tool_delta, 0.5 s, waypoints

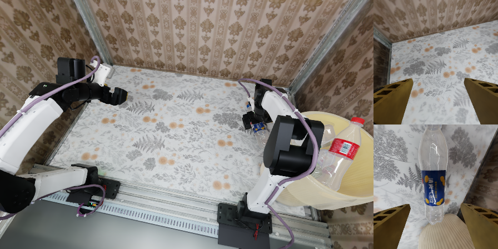R 339 661 428, 33 93 13, 93 -35 12, 92. L -288 505 484, 33 65 68, 90 0 -43, 93. Camera 751, 0 84 54, 100 0 0

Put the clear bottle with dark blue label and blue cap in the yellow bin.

R497500564500500502501 L501500500500500499501
